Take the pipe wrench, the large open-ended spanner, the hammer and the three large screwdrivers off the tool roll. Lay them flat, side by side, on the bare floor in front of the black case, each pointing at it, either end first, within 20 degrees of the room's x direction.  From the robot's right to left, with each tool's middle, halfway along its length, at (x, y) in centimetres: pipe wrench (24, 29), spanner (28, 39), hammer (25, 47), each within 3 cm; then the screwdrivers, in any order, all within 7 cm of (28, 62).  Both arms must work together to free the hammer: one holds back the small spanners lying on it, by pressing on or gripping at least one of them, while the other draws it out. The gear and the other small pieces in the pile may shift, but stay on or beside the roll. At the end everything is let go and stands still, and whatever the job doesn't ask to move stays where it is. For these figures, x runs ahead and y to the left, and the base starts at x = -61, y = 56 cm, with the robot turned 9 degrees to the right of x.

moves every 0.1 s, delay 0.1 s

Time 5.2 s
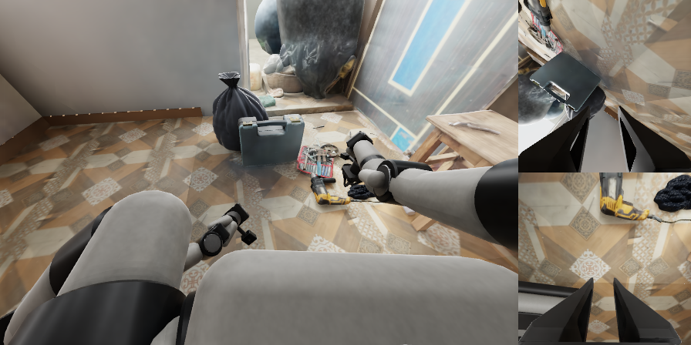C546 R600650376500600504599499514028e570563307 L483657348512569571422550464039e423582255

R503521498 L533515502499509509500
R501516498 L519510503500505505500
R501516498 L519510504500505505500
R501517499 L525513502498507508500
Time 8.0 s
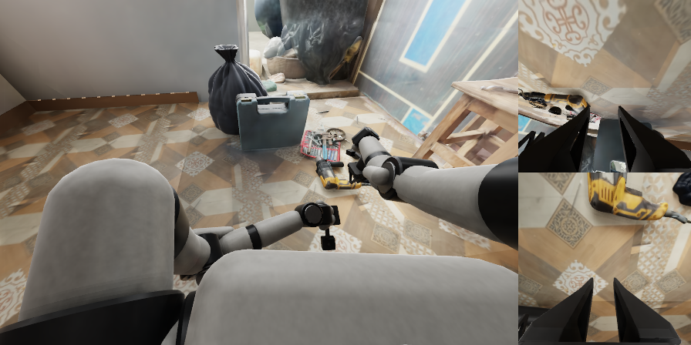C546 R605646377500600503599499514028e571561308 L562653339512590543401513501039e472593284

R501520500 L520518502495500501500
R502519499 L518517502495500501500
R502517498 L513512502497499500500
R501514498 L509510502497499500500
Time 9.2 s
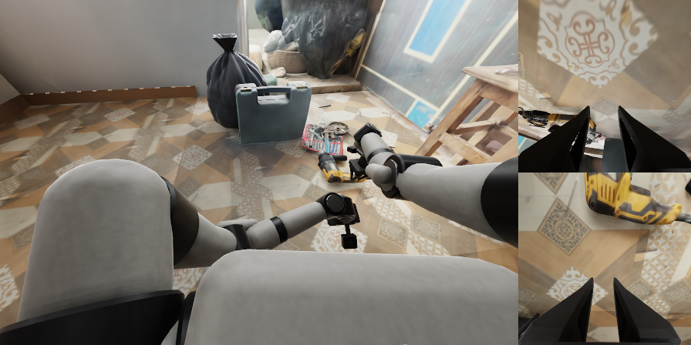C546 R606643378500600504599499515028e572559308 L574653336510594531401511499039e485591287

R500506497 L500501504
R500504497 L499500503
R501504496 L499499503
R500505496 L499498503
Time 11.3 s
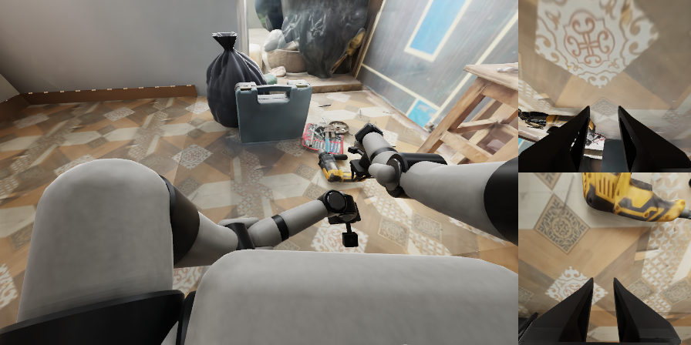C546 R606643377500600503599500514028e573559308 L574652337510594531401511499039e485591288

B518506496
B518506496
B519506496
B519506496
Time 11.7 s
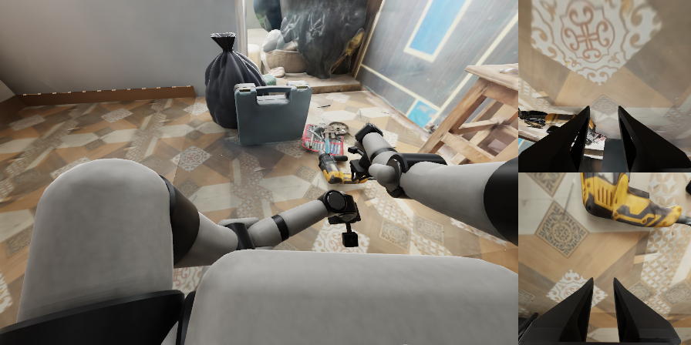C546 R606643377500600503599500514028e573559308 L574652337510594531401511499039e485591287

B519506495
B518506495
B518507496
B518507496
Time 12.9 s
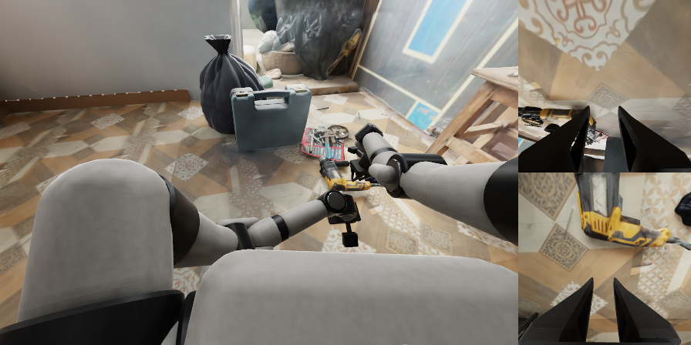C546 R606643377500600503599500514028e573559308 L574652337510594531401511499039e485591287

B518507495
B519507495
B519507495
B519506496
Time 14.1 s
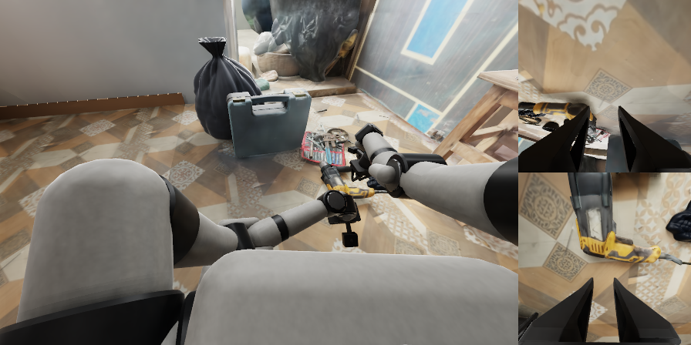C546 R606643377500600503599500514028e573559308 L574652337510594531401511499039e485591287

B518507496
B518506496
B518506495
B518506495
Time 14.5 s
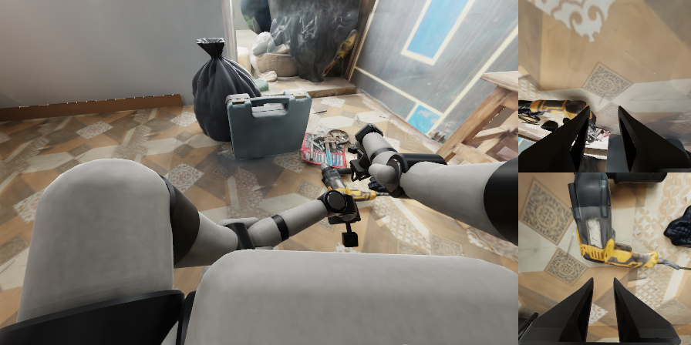C546 R606643377500600503599500514028e573559308 L574652337510594531401511499039e485591287

B519506495
B519506496
B519506496
B518507495
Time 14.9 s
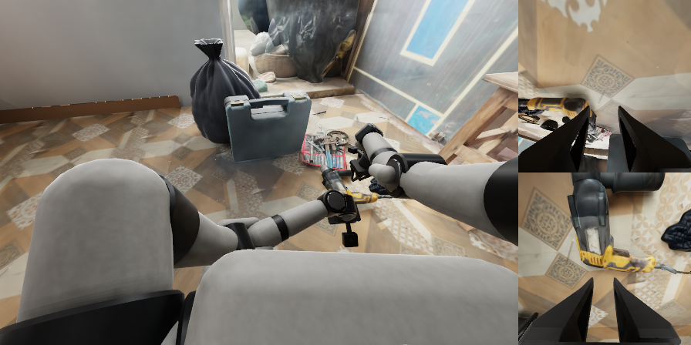C546 R606643377500600503599500514028e573559308 L574652337510594531401511499039e485591287

B518507495
B518507496
B518506496
B519506496
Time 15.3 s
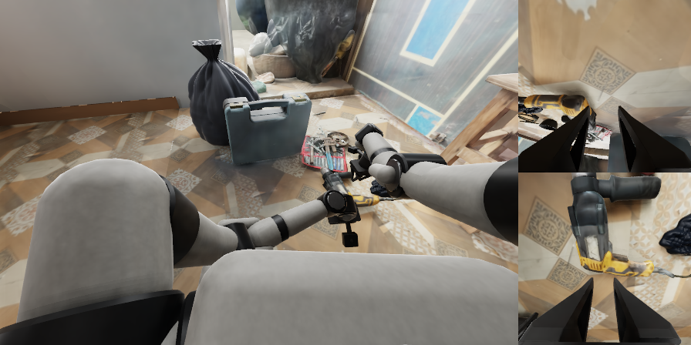C546 R606643377500600503599500514028e573559308 L574652337510594531401511499039e485591287

B519506495
B519506495
B519507495
B518507496
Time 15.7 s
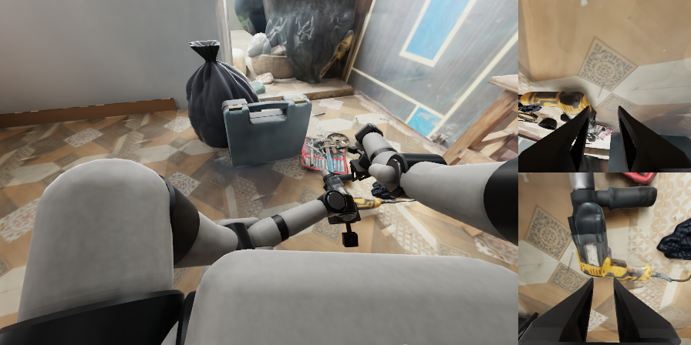C546 R606643377500600503599500514028e573559308 L574652337510594531401511499039e485591287

B518507496
B518506496
B518506495
B518506495
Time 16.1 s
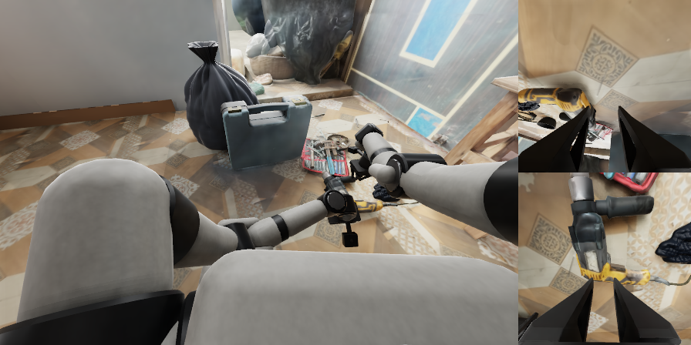C546 R606643377500600503599500514028e573559308 L574652337510594531401511499039e485591287

B519506495
B519506495
B519506496
B519507496
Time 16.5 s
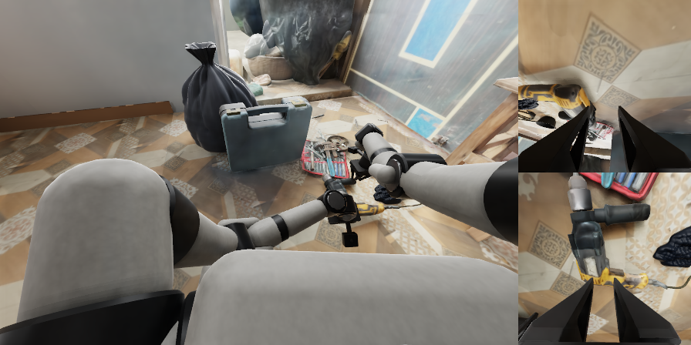C546 R606643377500600503599500514028e573559308 L574652337510594531401511499039e485591287

B518507496
B518507495
B518506495
B518506495
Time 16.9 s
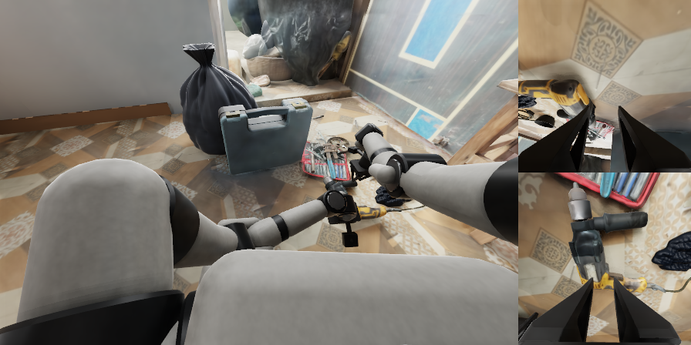C546 R606643377500600503599500514028e573559308 L574652337510594531401511499039e485591287

B518506496
B518506496
B518507496
B519507495
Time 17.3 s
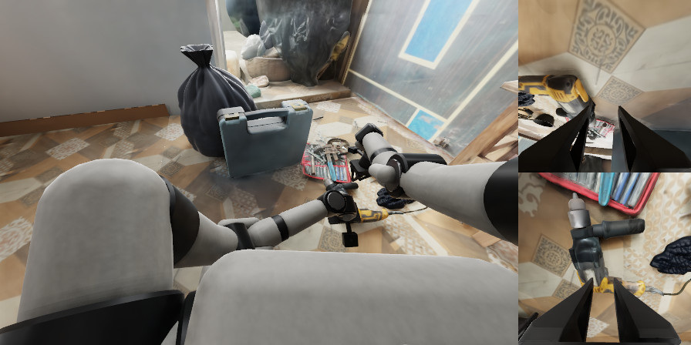C546 R606643377500600503599500514028e573559308 L574652337510594531401511499039e485591287

B519507495
B519506495
B519506496
B518506496
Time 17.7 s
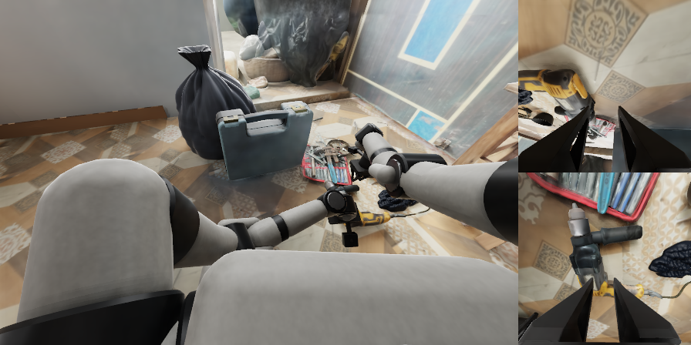C546 R606643377500600503599500514028e573559308 L574652337510594531401511499039e485591287

B518506496
B518507495
B518507495
B518507495
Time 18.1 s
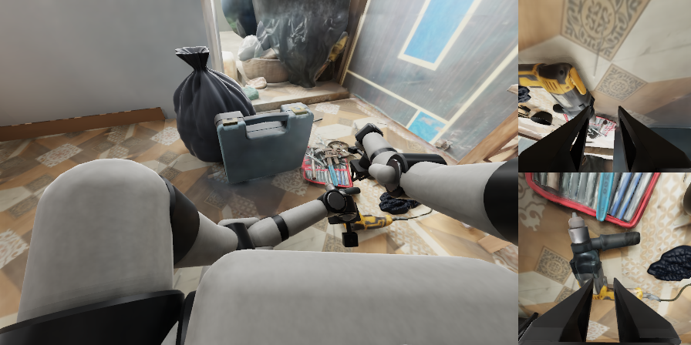C546 R606643377500600503599500514028e573559308 L574652337510594531401511499039e485591287

B518506496
B519506496
B519506496
B519506495
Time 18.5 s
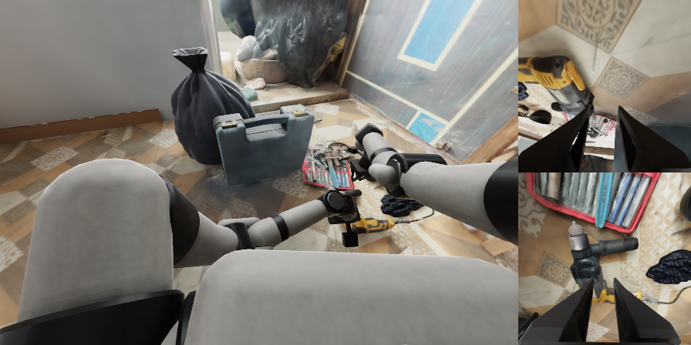C546 R606643377500600503599500514028e573559308 L574652337510594531401511499039e485591287

B518507495
B518507495
B518507496
B518506496
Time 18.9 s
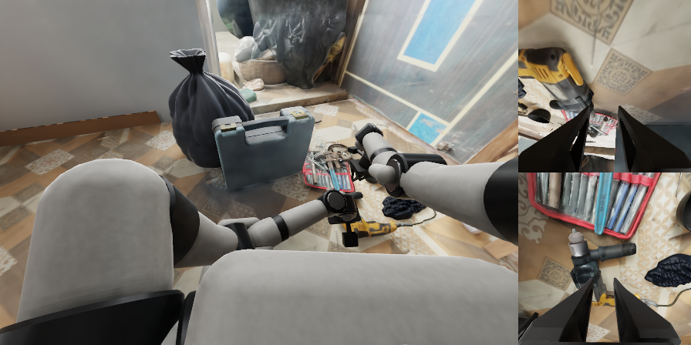C546 R606643377500600503599500514028e573559308 L574652337510594531401511499039e485591287

B518506496
B518506495
B518506495
B519507495
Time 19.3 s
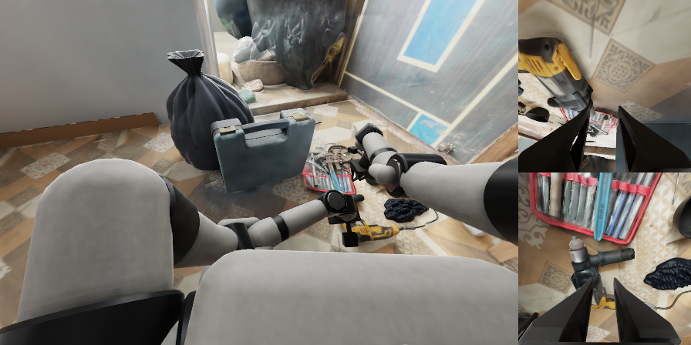C546 R606643377500600503599500514028e573559308 L574652337510594531401511499039e485591287

B519507496
B519507496
B518506496
B518506495
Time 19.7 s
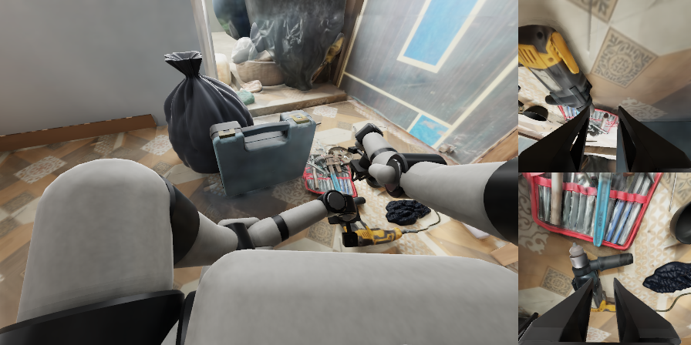C546 R606643377500600503599500514028e573559308 L574652337510594531401511499039e485591287

B518506495
B518506495
B518507496
B518507496
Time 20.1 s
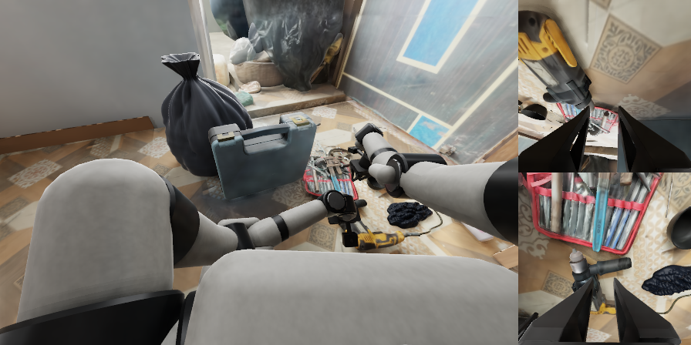C546 R606643377500600503599500514028e573559308 L574652337510594531401511499039e485591287

B518507496
B519506496
B519506495
B519506495
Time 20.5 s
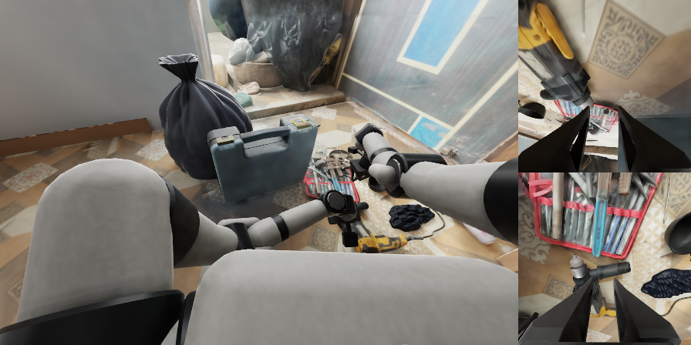C546 R606643377500600503599500514028e573559308 L574652337510594531401511499039e485591287

B518507495
B518507496
B518507496
B518506496
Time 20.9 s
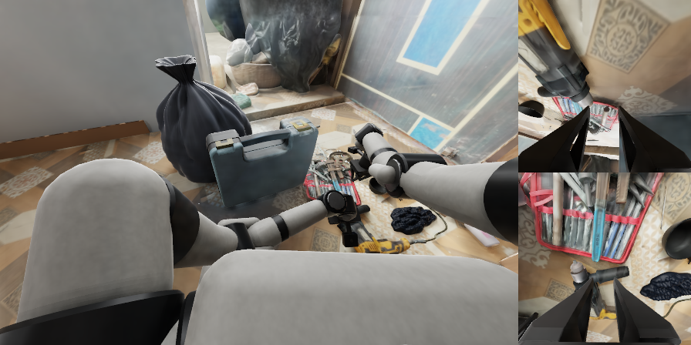C546 R606643377500600503599500514028e573559308 L574652337510594531401511499039e485591287

B519506495
B519506495
B514505497
B509504498
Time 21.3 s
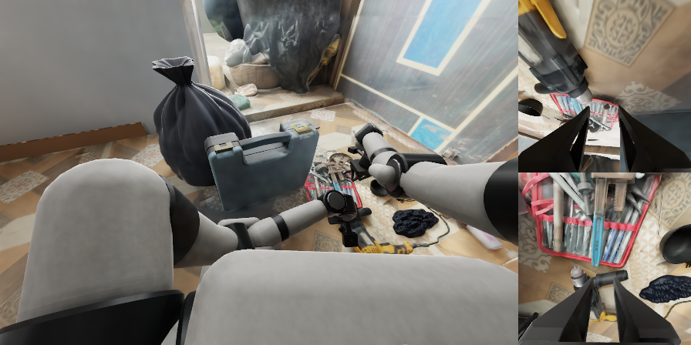C546 R606643377500600503599500514028e573559307 L574652337510594531401511499039e486591287

hold
hold
hold
hold
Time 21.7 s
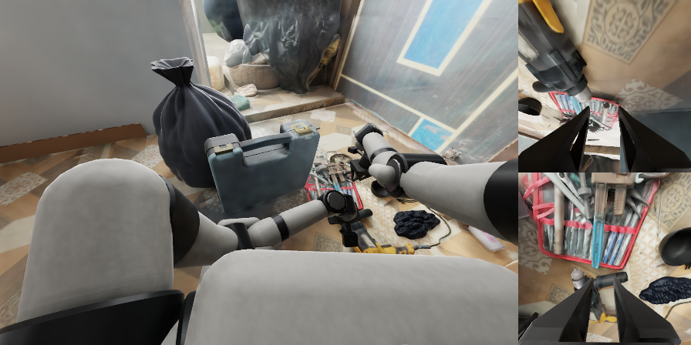C546 R606643377500600503599500514028e573559308 L574652337510594531401511499039e485591288

B506501499
B511501498
B515501498
B518501498
B519501498
B519501498
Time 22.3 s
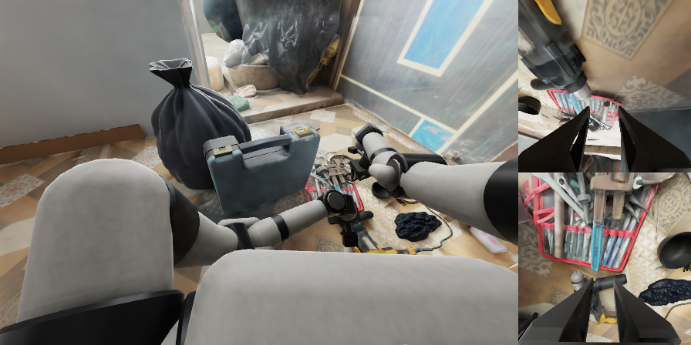C546 R606643377500600503599500514028e573559308 L574652337510594531401511499039e485591287

B519501497
B519500497
B519500497
B519500498
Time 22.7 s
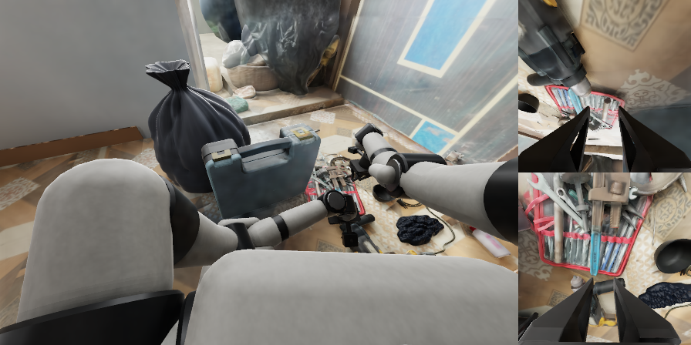C546 R606643377500600503599500514028e573559308 L574652337510594531401511499039e485591287

B519500498
B520500498
B520500497
B520500497
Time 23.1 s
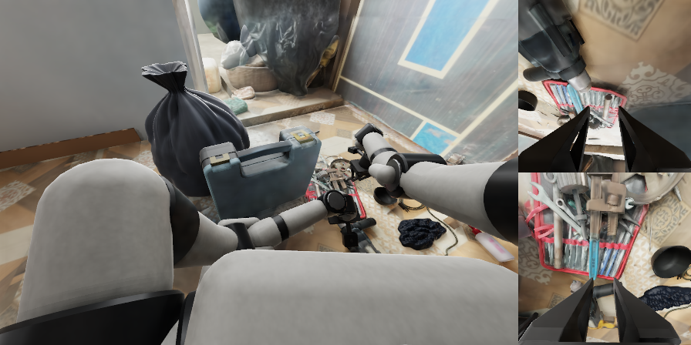C546 R606643377500600503599500514028e573559308 L574652337510594531401511499039e485591287

B519501497
B519501498
B519501498
B519500498
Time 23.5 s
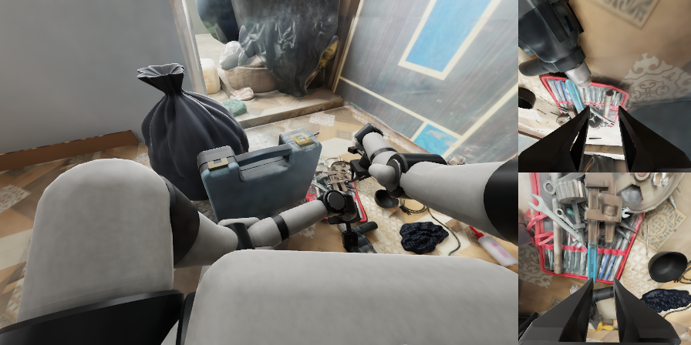C546 R606643377500600503599500514028e573559308 L574652337510594531401511499039e485591287

B519500497
B519500497
B519500497
B520500497
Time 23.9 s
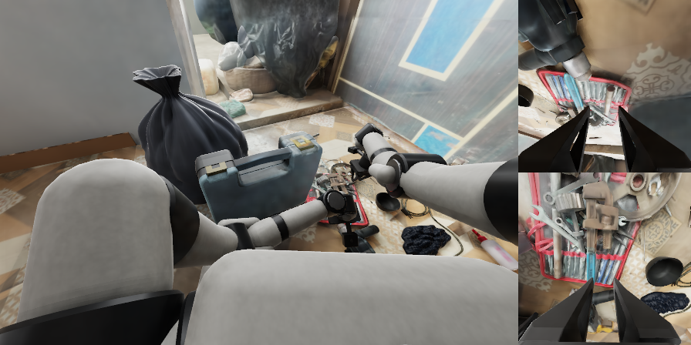C546 R606643377500600503599500514028e573559308 L574652337510594531401511499039e485591287

B520500498
B520500498
B519501498
B519501498
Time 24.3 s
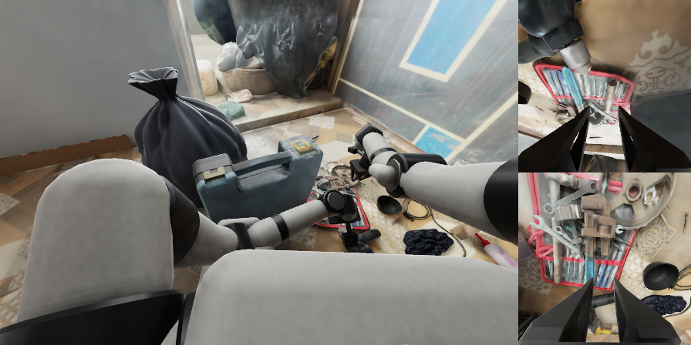C546 R606643377500600503599500514028e573559308 L574652337510594531401511499039e485591287

B519501497
B519500497
B519500497
B519500498
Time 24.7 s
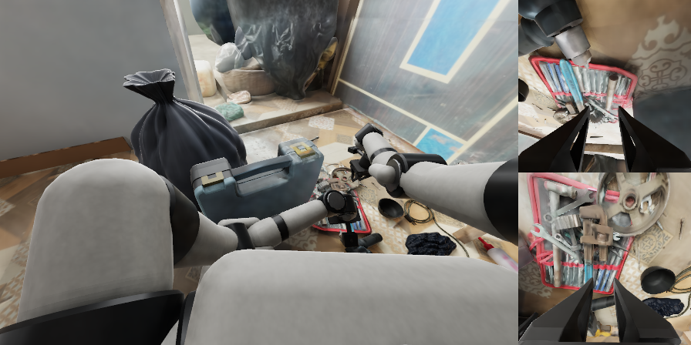C546 R606643377500600503599500514028e573559308 L574652337510594531401511499039e485591287

B519500498
B520500498
B520500498
B520500498
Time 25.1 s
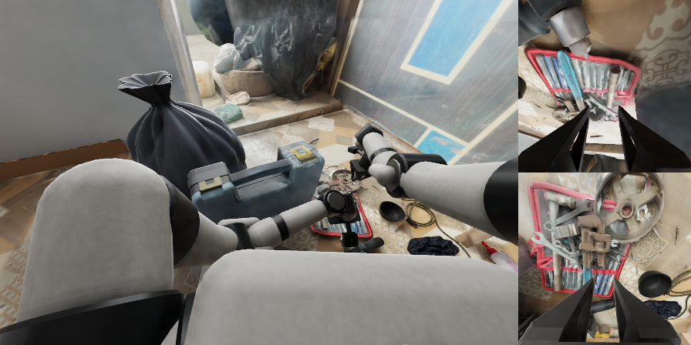C546 R606643377500600503599500514028e573559308 L574652337510594531401511499039e485591287

B519501497
B519501497
B519501497
B519500497
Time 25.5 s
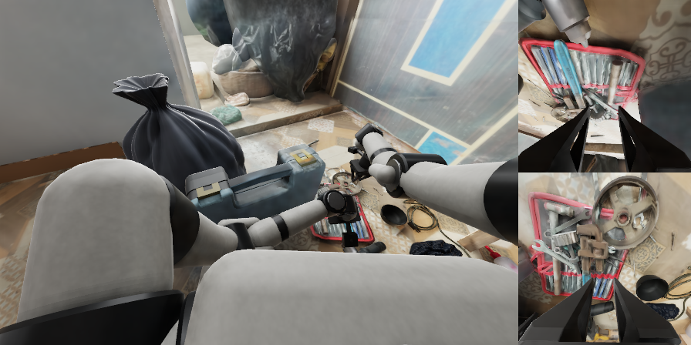C546 R606643377500600503599500514028e573559308 L574652337510594531401511499039e485591287

B519500498
B515500499
B510500499
B505500499
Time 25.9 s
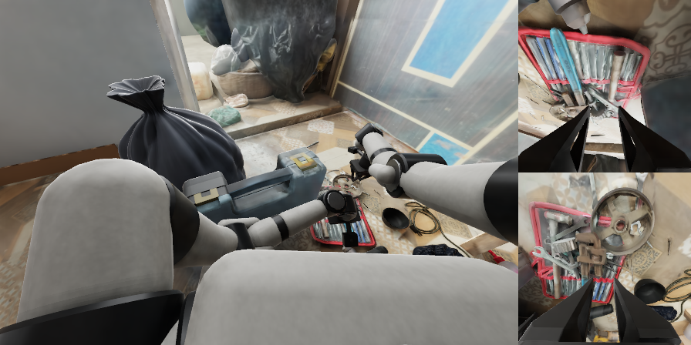C546 R606643377500600503599500514028e573559307 L574652337510594531401511499039e485591287

hold
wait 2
R503501502501500500500e502503499
R509501506503498498500e506507496
R518501510506495497500e513514491
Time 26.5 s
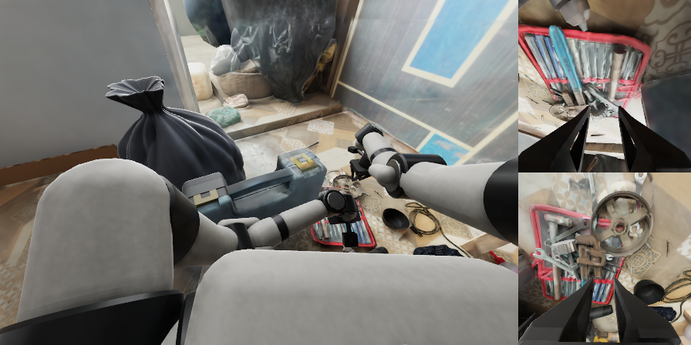C546 R607642378500600505599499515028e575561306 L574652337510594531401511499039e485591287

R524503512508491495500e519521485
R522506511509488495500e524525480
R514510508509484495500e526527476
R500514504508480496500e526528472
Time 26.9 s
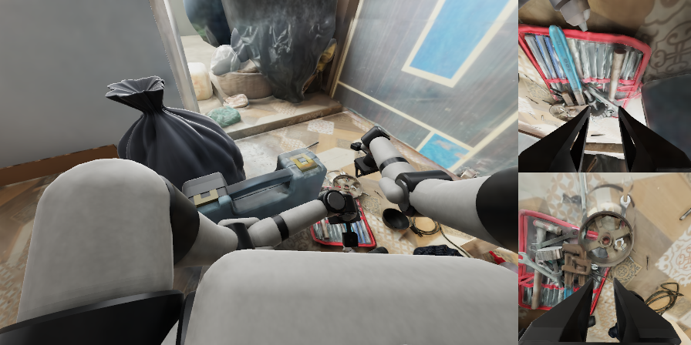C546 R613642385505598519594489532028e582568299 L574652337510594531401511499039e485591287

R482521496506477498500e526527469
R465528485503475501500e525524466
R451533473501474505500e524521465
R444534463499475507500e522518466
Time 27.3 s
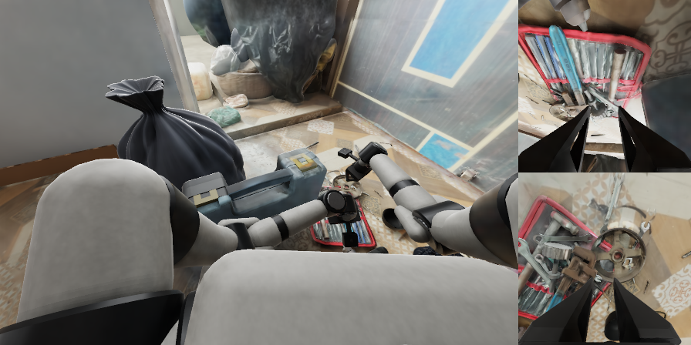C546 R598651382494596526577488562028e591577287 L574652337510594531401511499039e485591287

R443532455498478508500e519514468
R448528454497482508500e515510473
R461521461497486507500e511506480
R478512476498492504500e507503488
